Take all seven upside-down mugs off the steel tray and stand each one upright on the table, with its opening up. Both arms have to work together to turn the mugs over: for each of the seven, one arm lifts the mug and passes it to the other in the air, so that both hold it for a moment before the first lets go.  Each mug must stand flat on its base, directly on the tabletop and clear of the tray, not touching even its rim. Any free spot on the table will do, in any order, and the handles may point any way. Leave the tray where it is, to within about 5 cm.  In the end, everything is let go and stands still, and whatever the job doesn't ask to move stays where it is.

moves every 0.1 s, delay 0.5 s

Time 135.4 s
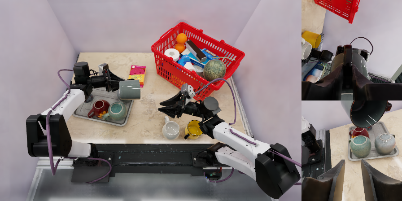C561 R513650324403491521520517597030 L476647354595516528507405532014

R499478496510494505500 L510507489494507496490
R499479497510494504500 L510508490494506497490
R500480497509495504500 L508508492495505497490
R500482498509496503500 L505509493495505498490
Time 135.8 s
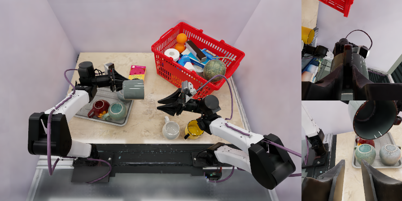C561 R511645324402484512510513599030 L481644352597512522504405532014

R501484498508497503500 L503509494496504498490
R502486498508498502500 L502510494496504499490
R502486498507498502500 L502509494496504499490
R502486499507498502500 L502509493496504499490
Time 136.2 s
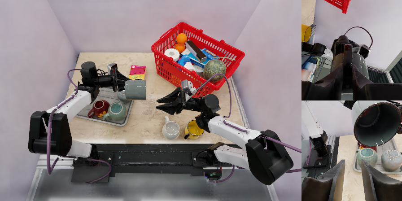C561 R510643324402482507505510599030 L484643351598510519503406533014

R502487499507499502500 L501508493496503499490
R501491498505499502500 L501506493497503499490
R501496498 L500501495499503499490
R501498499 L500498496
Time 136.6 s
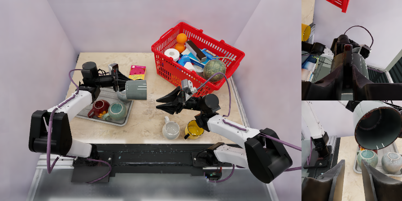C561 R510642323402481505503509600030 L485643351598509519503406534014

L500498498
hold
hold
hold
